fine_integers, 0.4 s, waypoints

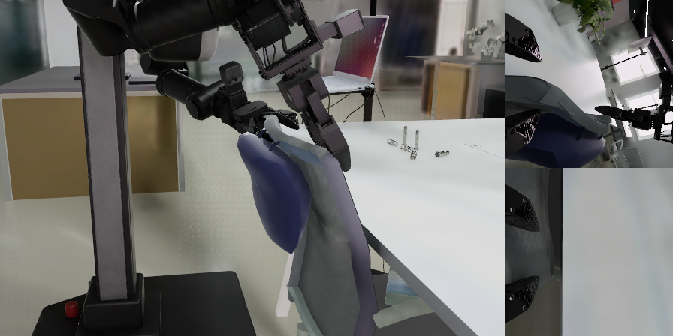R 230 -581 127, 47 0 -88, 0 -100 0, 60. L 212 -261 119, 37 -92 -12, -89 -32 -32, 63. Camera -51 -1402 333, 16 96 -24, 99 -16 0
22965,-58102,12662,-30454,-4,-7648,6034,21179,-26070,11856,14570,-13825,16275,6293

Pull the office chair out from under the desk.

22878,-51432,12570,-30455,3,-7617,5995,23018,-18052,11823,14566,-13816,16277,6409
